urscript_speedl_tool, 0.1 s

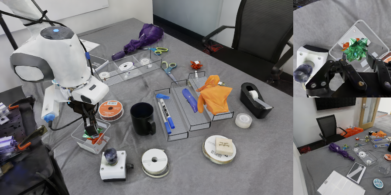R -206 523 437, 2 100 0, -27 1 96, 53. Camera 601, -4 66 75, 100 6 0

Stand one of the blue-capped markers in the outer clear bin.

speedl(in_tool([-0.049, 0.015, -0.128, 0.06, -0.17, 0.67]), a=5)
rq_move(176)
